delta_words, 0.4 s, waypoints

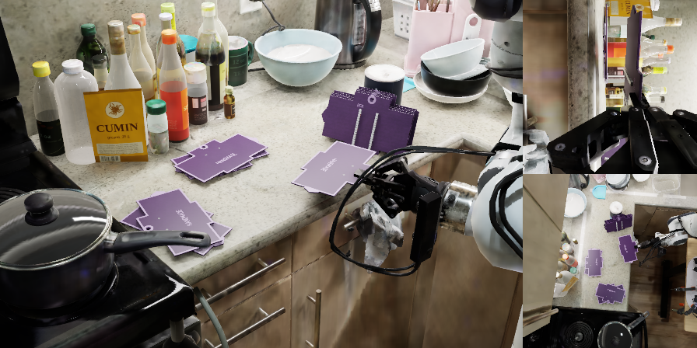R 188 719 1127, -85 0 53, 0 -100 1, 3. Camera 764, 0 54 84, 100 0 0

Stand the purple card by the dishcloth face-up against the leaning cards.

R up 3 near 4 tipaway 0 close 3
